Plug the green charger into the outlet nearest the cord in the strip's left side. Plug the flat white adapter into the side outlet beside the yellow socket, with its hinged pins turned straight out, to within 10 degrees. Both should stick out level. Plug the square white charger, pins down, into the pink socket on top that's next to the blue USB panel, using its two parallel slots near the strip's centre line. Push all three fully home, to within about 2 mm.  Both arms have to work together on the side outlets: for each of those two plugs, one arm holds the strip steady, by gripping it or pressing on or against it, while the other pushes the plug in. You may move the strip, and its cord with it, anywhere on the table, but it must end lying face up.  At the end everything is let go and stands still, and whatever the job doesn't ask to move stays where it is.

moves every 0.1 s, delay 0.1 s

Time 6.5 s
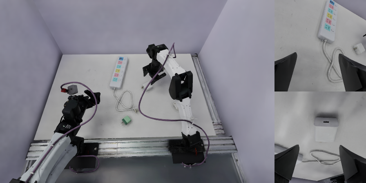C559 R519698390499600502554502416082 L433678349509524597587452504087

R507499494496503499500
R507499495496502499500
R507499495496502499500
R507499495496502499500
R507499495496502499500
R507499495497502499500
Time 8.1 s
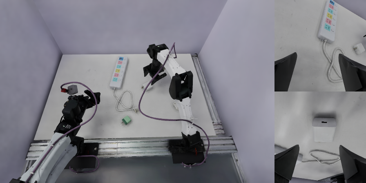C559 R520698389500600500554500416082 L433678349509524597587452504087

R503498496
R503498496
R500510494498506499500
R496521492498510499500
R495528491498512499500
R492522495502511501500
R492510503506508502500
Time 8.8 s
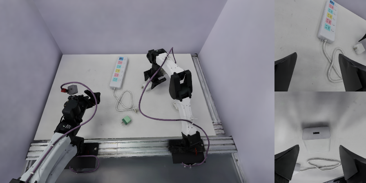C559 R521710385503600492545492411082 L433678349509524597587452504087

R491503505507505503500
R490498506508503503500
R492498504507502502500
R493496502505501502500
R494495501504500501500
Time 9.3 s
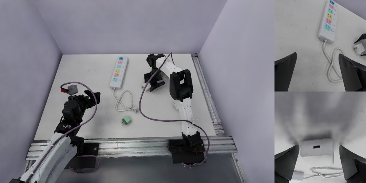C559 R520715386501600496541496409082 L433678349509524597587452504087

R495494500
R495494498
R496494497
R497493496
R497493496
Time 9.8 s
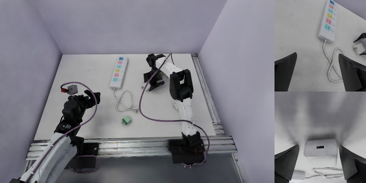C559 R520715387500600498541498409082 L433678349509524597587452504087

R497493495
R497493495
R497493495
R497493496
R497493496
R498493496
R498493496
R499493496
R499493496
R499494496
R499493496
R499493496
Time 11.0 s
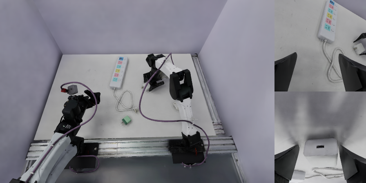C559 R519715387500600498541499409082 L433678349509524597587452504087

R499493496
R499493496
R499493496
R499493497
R500494498
R501494500
R502495501
R502495501
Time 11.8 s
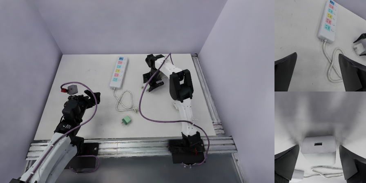C559 R519715386500600498542498409082 L433678349509524597587452504087

R502495501
R502495501501501500460
R502495501501501500460
R502495501501501500460
R501495502501500500460
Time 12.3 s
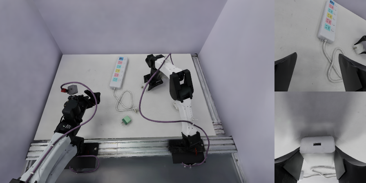C559 R519715386500600498542498409057 L433678349509524597587452504087

R501495503501500500460
R501495503501500500460
R499478499
R498460496
R490455477501499500490
R482453460502497501490
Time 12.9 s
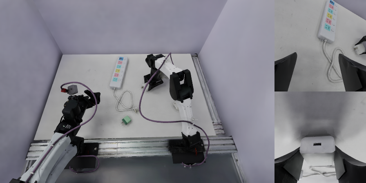C559 R518711384501600497542497409056 L433678349509524597587452504087

R480463441502496501490
R481476432500496501490
R487489435500497501490
R491496441501499502490
R496501442502499502490
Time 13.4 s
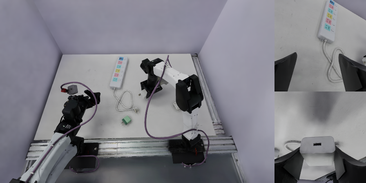C559 R513701357502600496548496413056 L433678349509524597587452504087

R498502442503499503490
R502505443503498503490
R504507445503499504490
R505513450502499503490
R504516453501499503490
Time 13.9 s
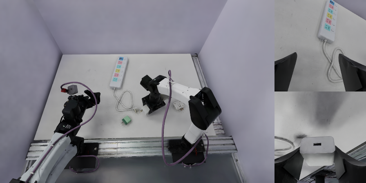C559 R517702330502600498553497415056 L433678349509524597587452504087

R499519463501500503490
R495520471501500503490
R492520484501501503490
R491519494500502503490
R491518502500502503490
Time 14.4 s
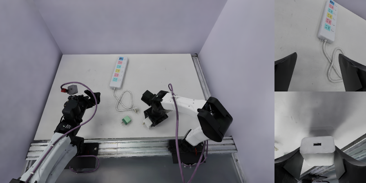C559 R518710317501600499555498416056 L433678349509524597587452504087

R492518504500502503490
R494515502
R495512501
R496508501
R496506500
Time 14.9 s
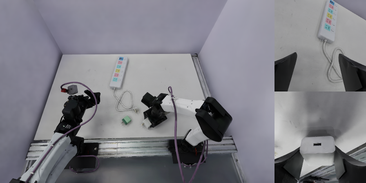C559 R518712317499600501554501416056 L433678349509524597587452504087

R497507499
R497507499497500499490
R498507499497500499490
R498507499497500499490
R498506499497500499490
R498506499497500499490
R498506499497500499490
R497506499497500499490
R497506499
R497505500
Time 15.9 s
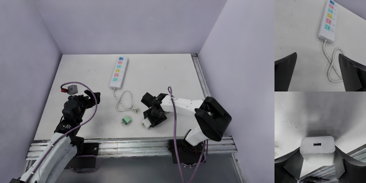C559 R518713317500600500553500415056 L433678349509524597587452504087

R496502501
R496502501
R496502500
R496502501
R496502500
R496502500
R496502500
R497502500
R497502500
R497502501
R497501501
R497501501
R497501501
R497501501499500501526
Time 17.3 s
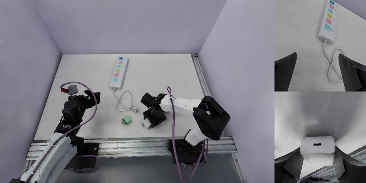C559 R517714317500600499553500415056 L433678349509524597587452504087

R497501501499500501526
R497500501499500501525
R498500502
R499500502
R499501502
